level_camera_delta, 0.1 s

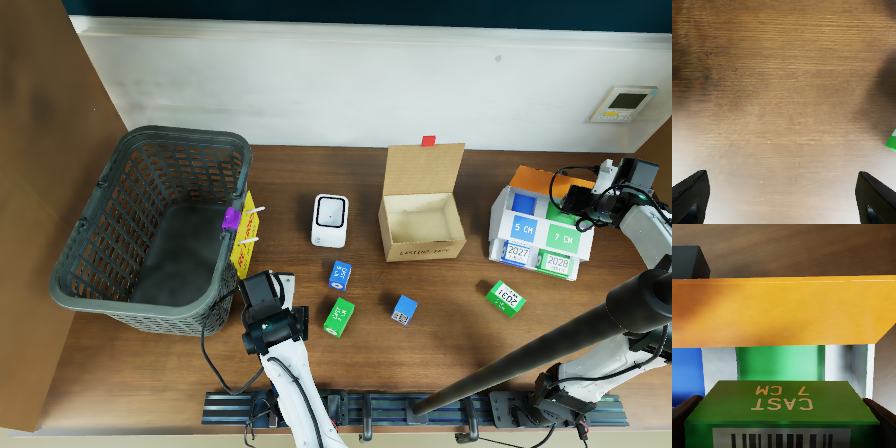R 626 765 555, 20 77 61, 95 -1 -30, 78. L -84 836 285, -1 91 42, 100 0 2, 75. Camera 940, 3 84 54, 100 -4 0

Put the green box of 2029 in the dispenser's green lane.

R498518502498496503494 L500500500500500500501
